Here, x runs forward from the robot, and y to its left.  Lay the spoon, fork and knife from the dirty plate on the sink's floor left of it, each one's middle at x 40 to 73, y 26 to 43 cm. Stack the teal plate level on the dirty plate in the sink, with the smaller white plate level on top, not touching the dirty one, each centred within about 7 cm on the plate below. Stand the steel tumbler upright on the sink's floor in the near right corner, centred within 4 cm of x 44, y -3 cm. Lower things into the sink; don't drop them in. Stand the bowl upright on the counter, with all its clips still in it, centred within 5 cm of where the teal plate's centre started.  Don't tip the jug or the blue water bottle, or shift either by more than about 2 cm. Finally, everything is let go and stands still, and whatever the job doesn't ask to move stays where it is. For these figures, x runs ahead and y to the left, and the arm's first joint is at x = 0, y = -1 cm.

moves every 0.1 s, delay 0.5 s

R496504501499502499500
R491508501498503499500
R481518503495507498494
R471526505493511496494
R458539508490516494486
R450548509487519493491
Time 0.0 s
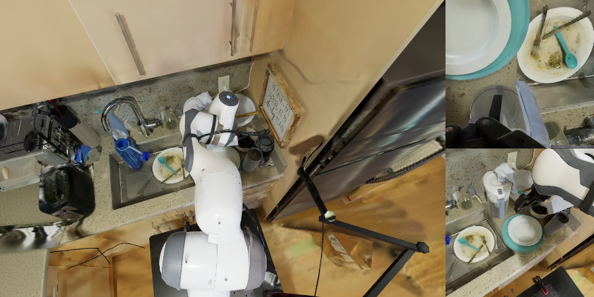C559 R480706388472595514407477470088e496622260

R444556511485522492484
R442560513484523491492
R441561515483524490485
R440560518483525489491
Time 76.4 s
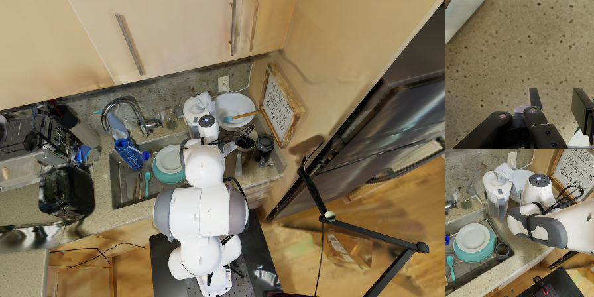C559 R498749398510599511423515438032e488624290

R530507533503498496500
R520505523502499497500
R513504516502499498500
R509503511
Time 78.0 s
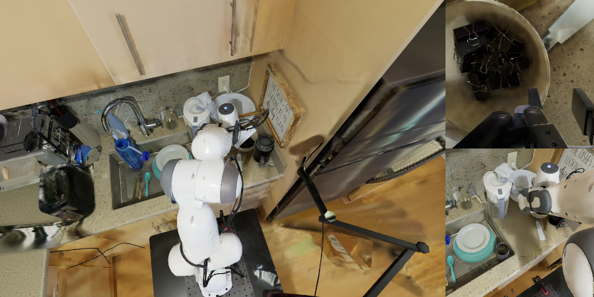C559 R520753418517597515427523435032e486631308

R499499499
R499499499
R499499499
R499499499
R500503499
R501506499
R503516499
R505524500
R507534502
R508540503
R507540503
R507537504
R505528505
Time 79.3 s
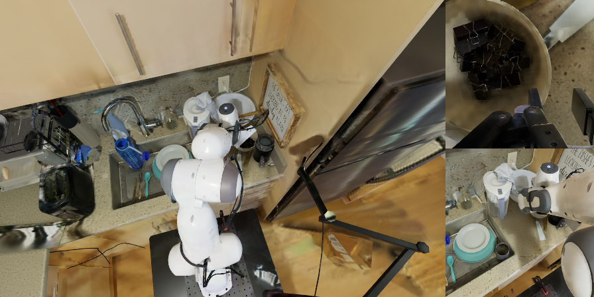C559 R520754418517597516427523435032e486632310

R505520506
R503512506
R502506505
R502503504
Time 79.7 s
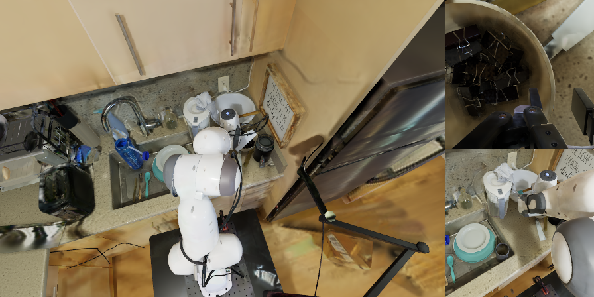C559 R522765418517597515427523435032e486635315

R502502503
R502502503500500499468
R501502503500500499468
R501502502500500499471
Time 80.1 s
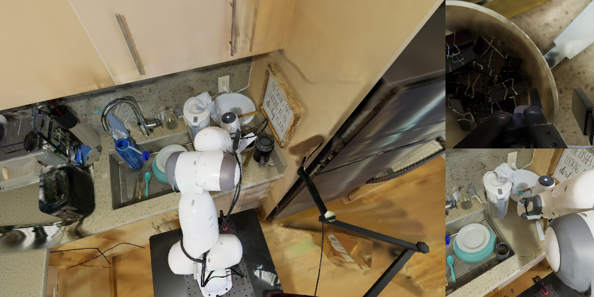C559 R522770419517597515427523435032e486638319

R501502502500500500482
R501502501500500500492
R500502500500500500494
R500502500500500500494
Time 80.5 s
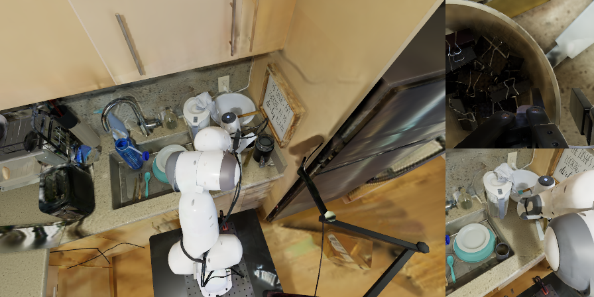C559 R522770419517597515427523435018e486638319

R500502500500500500494
hold
hold
hold
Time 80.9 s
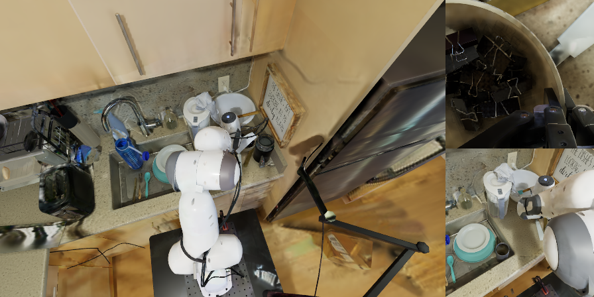C559 R522770420517597516427523435006e486638319

hold
R501500499
R501498499
R500493497
R500488496
R496484492
R491479489
R484477486
R478474482
R478474481
R482473481
R490473483
R497474486
R500475487
R501476489
R500477489
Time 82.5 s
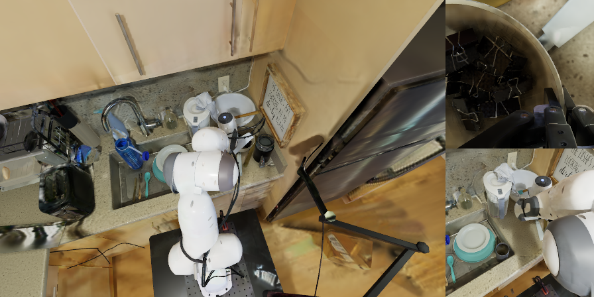C559 R516769418516597515428522434006e485637318

R499477490
R498478492
R498480496
R498484499
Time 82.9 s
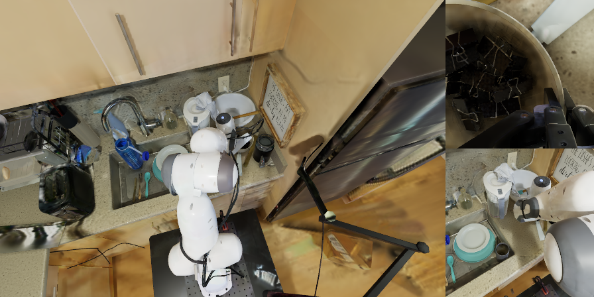C559 R516768417516597515428522435006e484636316

R499490501
R500497502
R501501503
R501504503
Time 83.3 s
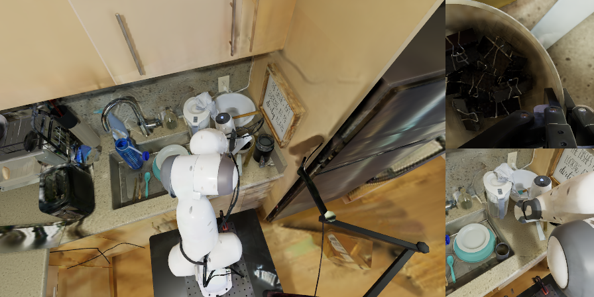C559 R516765414518597514427523435006e484634313

R501504504
R501503504
R501503504
R501503504
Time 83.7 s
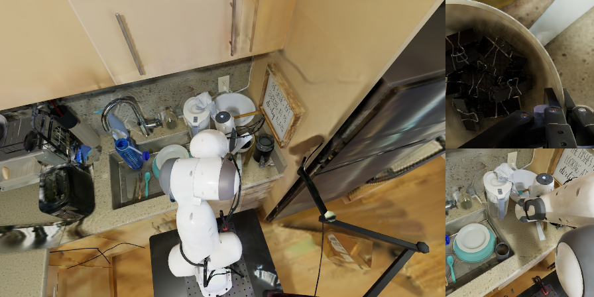C559 R515762414517597515427523435006e485632310

R501503504
R501502505
R501500505
R501499505
R500499503
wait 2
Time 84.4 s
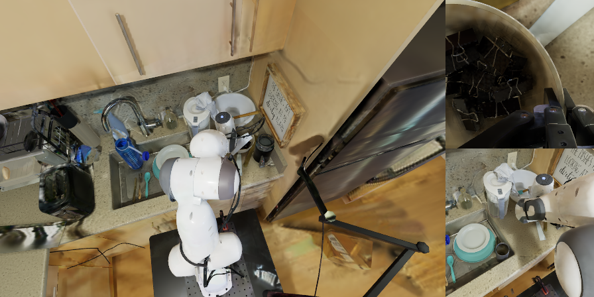C559 R516763414517597515427523435006e485632311

hold
hold
R495501496
R491501492
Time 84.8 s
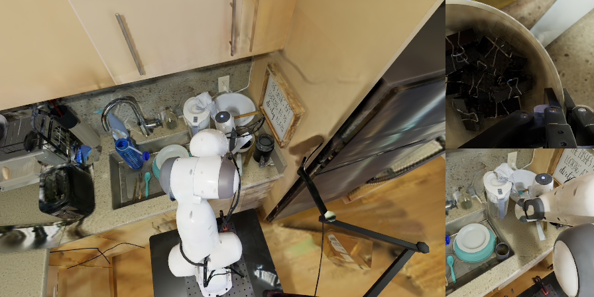C559 R516763415517597515427523435006e485633311

R479502482
R469502472
R457501459
R449499449
R445496443
R445495440
R451497443
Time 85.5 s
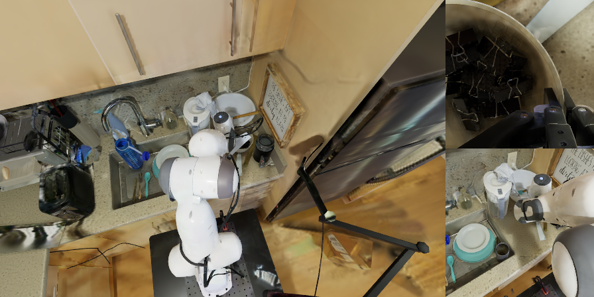C559 R510764413518597515428524435006e483632309

R457499447
R468503457
R477506465
R487508475
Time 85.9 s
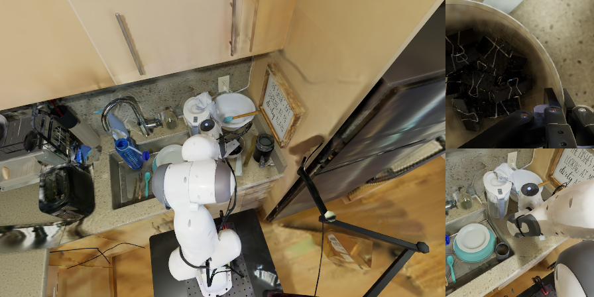C559 R494766401519597515428524435006e482629303

R493508482
R497505488
R499504491
R500503492
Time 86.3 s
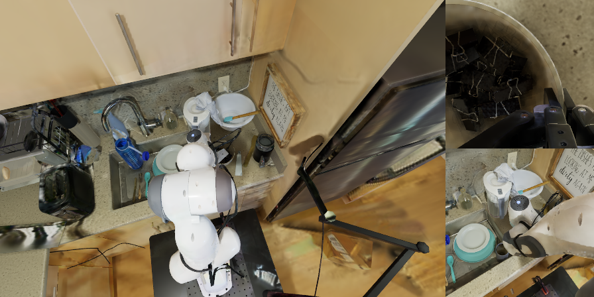C559 R484768390518597515428524435006e482626298

R500503492
R501503492
R501503492
R501503492499500500524
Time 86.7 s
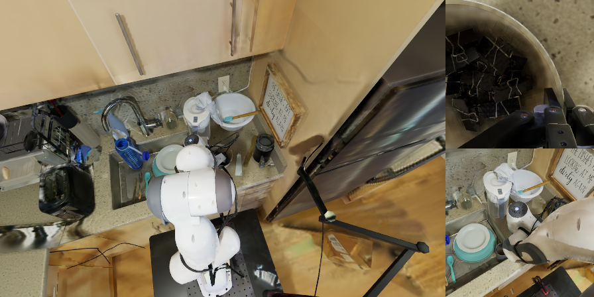C559 R483770389517597516427524436006e481626297

R501502492499500500524
R501502492499500500523
R500501494499500500513
R499499497
R499498499
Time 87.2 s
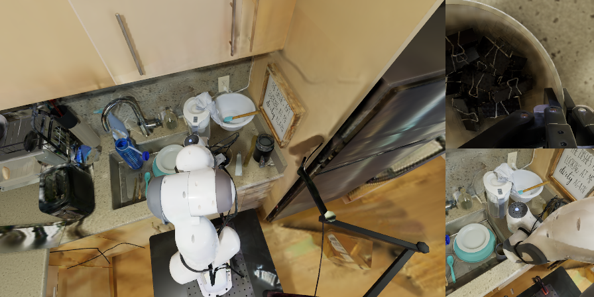C559 R483770389517597516428524435007e481626297

R500498500
hold
hold
hold
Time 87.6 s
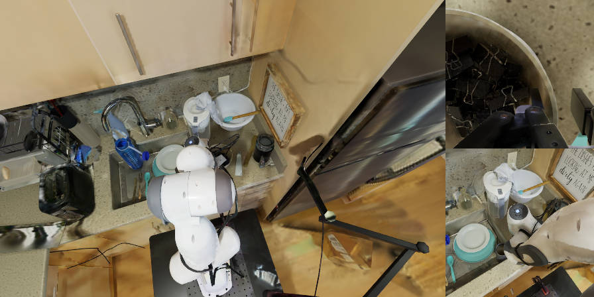C559 R483771387517597515428523435030e482626297

hold
hold
hold
hold
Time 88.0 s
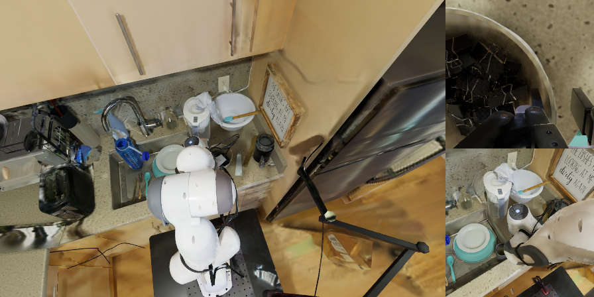C559 R483771387517597516427523435030e482626297

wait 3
R499495500
R498491500
R496480499
R494471498
R493460499501500500518
R493452500501500500518
R494452502501500500540
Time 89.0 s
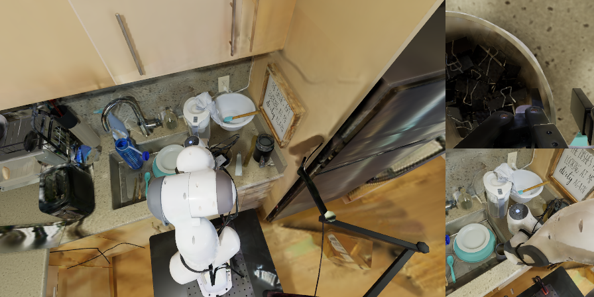C559 R483770386518597515427523435030e482625295

R495455504501500500540
R496466505501499500536
R497476506500499500527
R497488505500498499517
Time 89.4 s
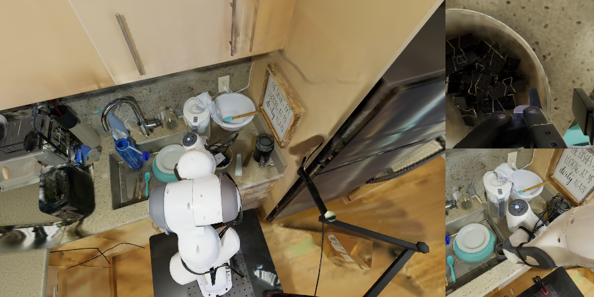C559 R481761386518597515427523436042e486623289

R497495505500498499507
R497499505
R497499505
R498499505
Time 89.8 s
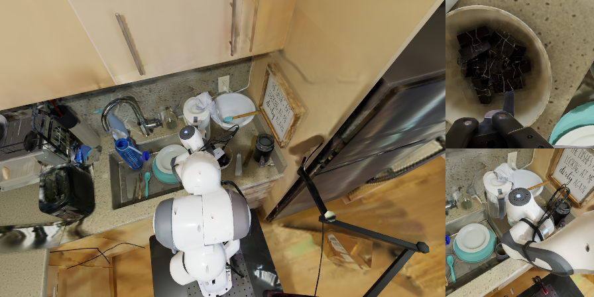C559 R481749386517597515426523437084e490622280

R498500505
R499500505
R500501504
R501501503
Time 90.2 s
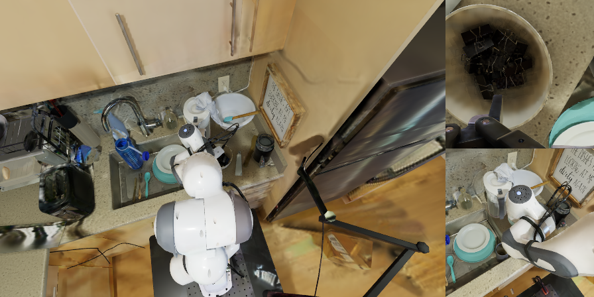C559 R480748386517597516427523436088e491621279

R502502502
R502502502
R502502501
hold
hold
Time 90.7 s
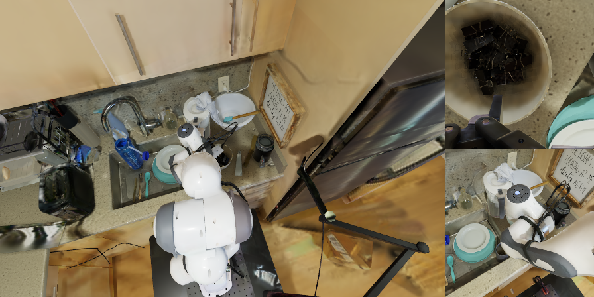C559 R479748387518597516428524435088e490621279

hold
hold
hold
hold
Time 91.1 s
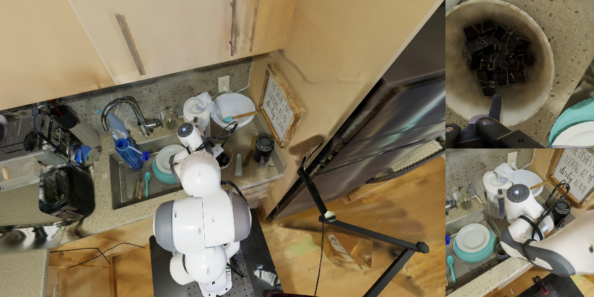C559 R480748387518597516428524435088e490622280

hold
hold
hold
hold
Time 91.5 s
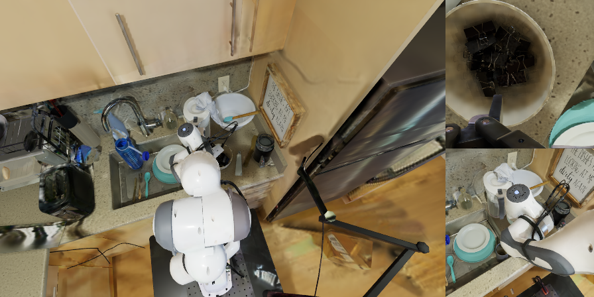C559 R480748387518597515428524435088e490622280

hold
hold
hold
hold
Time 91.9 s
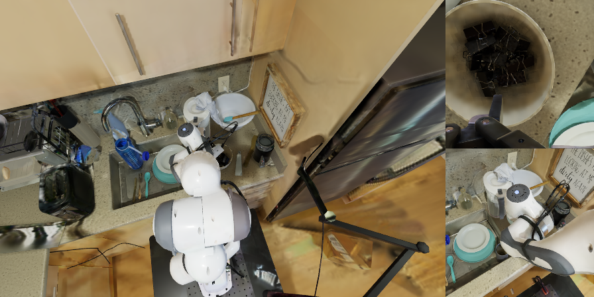C559 R480748387518597515427524435088e490622280

hold
hold
hold
hold
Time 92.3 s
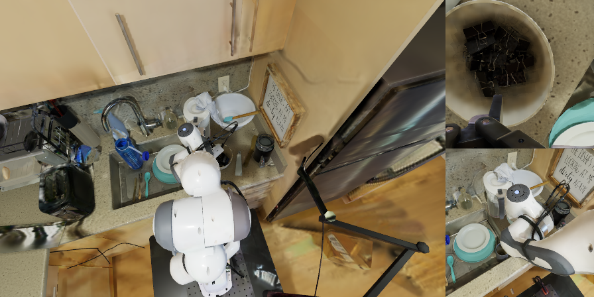C559 R480748387518597515427524435088e490622280

done
